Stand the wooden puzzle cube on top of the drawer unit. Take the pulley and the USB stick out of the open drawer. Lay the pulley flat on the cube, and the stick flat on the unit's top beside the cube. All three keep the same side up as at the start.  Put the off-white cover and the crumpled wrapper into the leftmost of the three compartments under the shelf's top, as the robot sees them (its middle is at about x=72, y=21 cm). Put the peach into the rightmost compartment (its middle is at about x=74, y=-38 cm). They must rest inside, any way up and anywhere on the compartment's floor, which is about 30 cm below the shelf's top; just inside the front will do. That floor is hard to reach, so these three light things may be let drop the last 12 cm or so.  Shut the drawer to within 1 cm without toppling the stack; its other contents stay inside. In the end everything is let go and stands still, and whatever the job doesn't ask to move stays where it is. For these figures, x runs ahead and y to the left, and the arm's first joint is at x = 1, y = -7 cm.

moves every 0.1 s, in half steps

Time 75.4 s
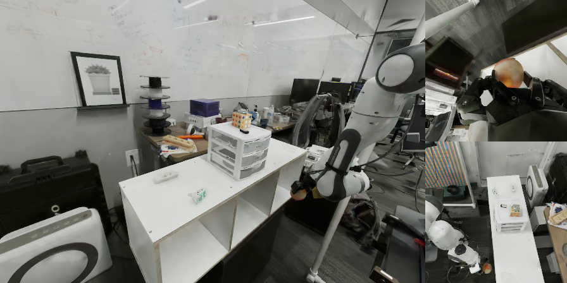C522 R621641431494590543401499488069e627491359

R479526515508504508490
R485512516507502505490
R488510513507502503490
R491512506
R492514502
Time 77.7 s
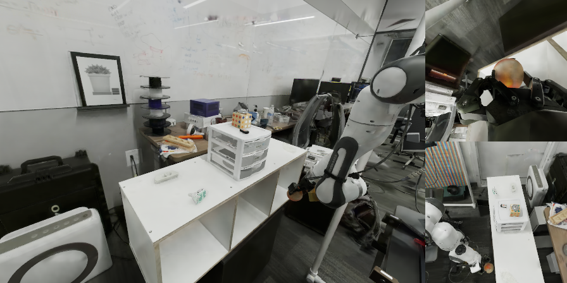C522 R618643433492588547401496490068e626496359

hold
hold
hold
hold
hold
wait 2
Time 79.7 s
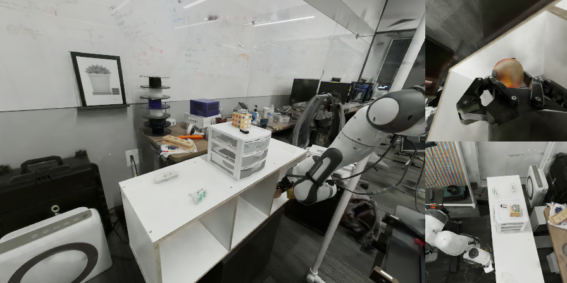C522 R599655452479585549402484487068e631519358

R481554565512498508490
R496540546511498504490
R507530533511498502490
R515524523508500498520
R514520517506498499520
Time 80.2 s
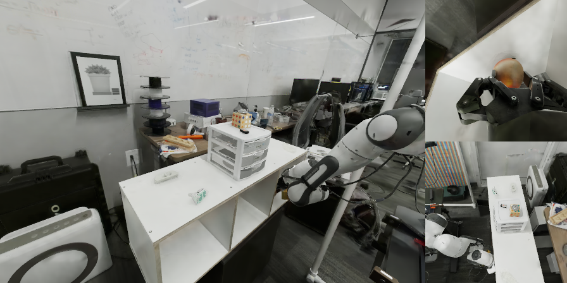C522 R596659457477582552403481487072e633530355

R511516512503498497520
R508516510503498497513
R510512510
R507504513
R505498515
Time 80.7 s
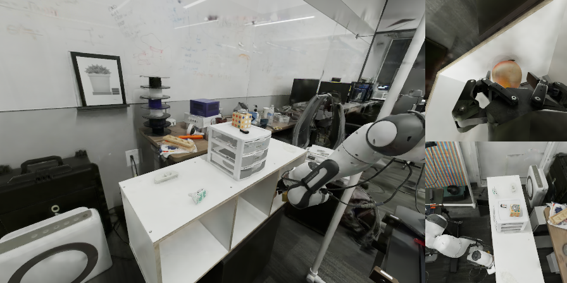C522 R597662457477582552403482486088e633534353

R503492514
R500494508
hold
R497500497
R499500496
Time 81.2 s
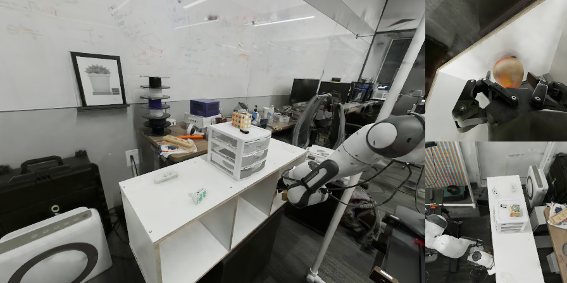C522 R598661459477582553403482486088e633535353

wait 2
R503486485
R506476472
R513460454497500497500
R524446440497502495500
R549434424494504489500
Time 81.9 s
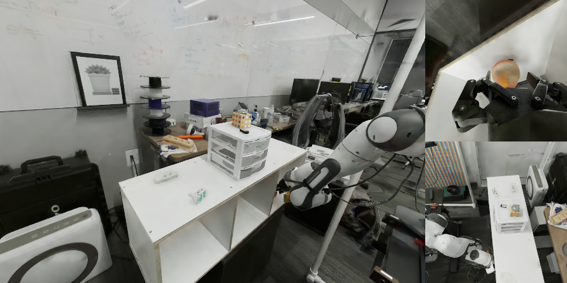C522 R598660454477582553403483483088e633528355

R573426411489508486500
R596414397486510481500
R614402385483512479500
R600374384479516480500
R581350384474518483500
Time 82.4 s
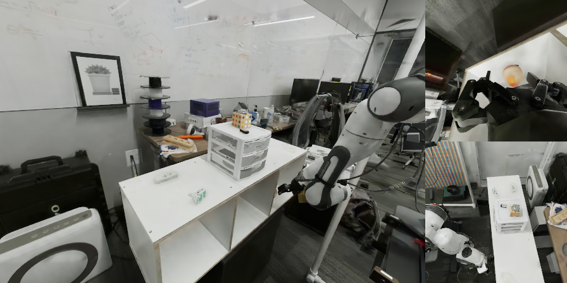C522 R611650440486587548401493485088e629506359

R548326393469522488500
R525314398464524494500
R508308404460526494500
R498308406460526496500
R490310406463524498500
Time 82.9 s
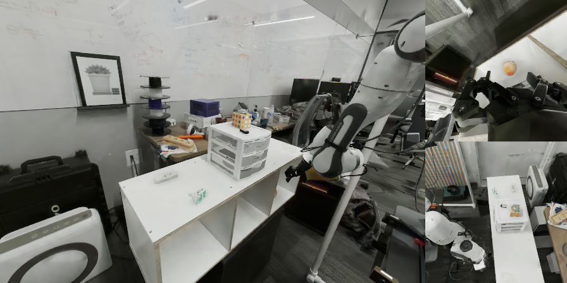C522 R611622431494595531400495495088e627471354

R486316407463524500500
R476326401463524500500
R470334398463526500500e504348385
R451358388469526501500e488372386
R433382380478528501500
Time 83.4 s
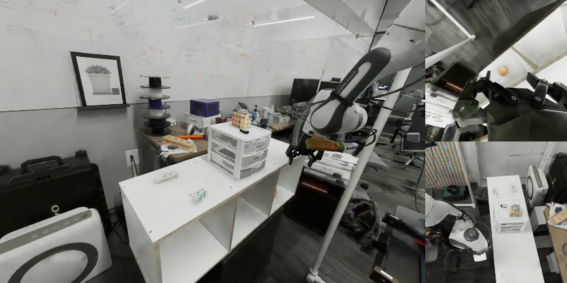C522 R603594420496599512400496506088e627446339

R412420368486528501500
R400450362490528500500
R398470362492528500500
R404478369494528499500
R408478377495528497500
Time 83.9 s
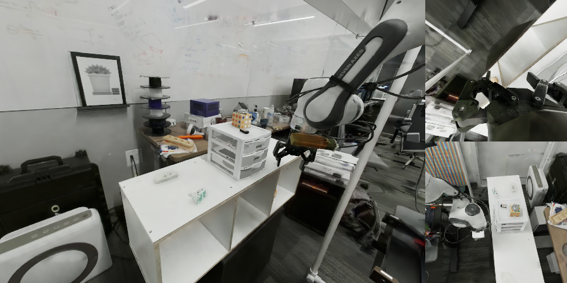C522 R579588399497600506402496517088e618437327

R409478383495528497500
R409476385498528498500
R410476387498528498500
R411476390497528497500
R409476393497526497500
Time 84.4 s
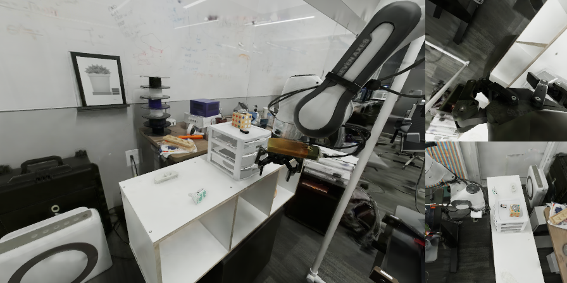C522 R556587378497600504404496529088e608436318

R404476406497526497500
R397476420497526497500
R385478443497528497495
R377482459497528497495
R366492478497528497491
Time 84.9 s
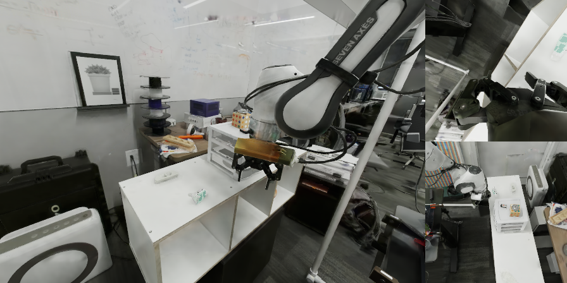C522 R532583364498600503408497539083e600437312

R359500492495528497495
R351506504495528497491
R346510509495528497500
R355512511493526497492
R365512511493524497500
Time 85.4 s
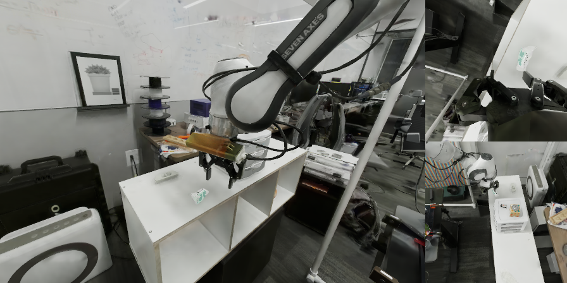C522 R506581363500600502413499549072e588446312

R398512510496520499500
R422510509496518499500
R456508505496514499500
R476504503496512499500
R490502500496510499500
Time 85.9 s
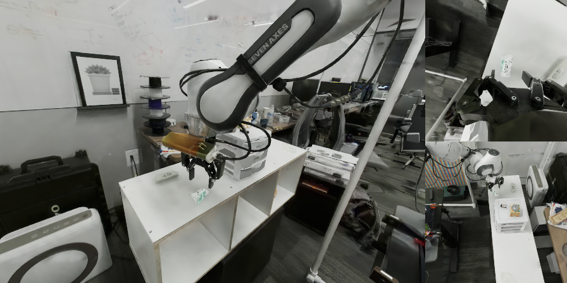C522 R494583365500600501415499552070e582454314

R497500497496510499500
R499498496496510499500
R501498496496510499500
R502498498498508500500
hold
